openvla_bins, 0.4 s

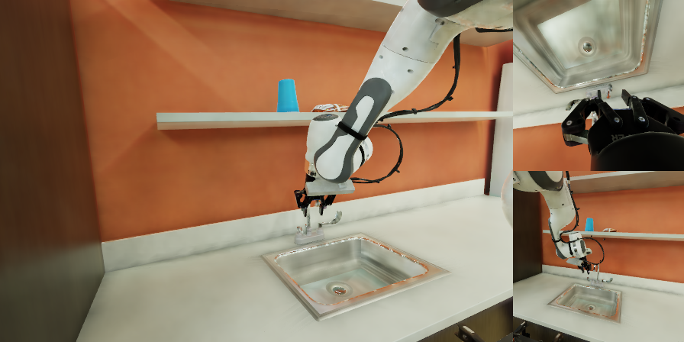R 195 145 866, 2 85 52, -99 8 -9, 49. Camera 434, -5 -99 -13

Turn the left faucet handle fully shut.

123 166 161 131 145 131 149
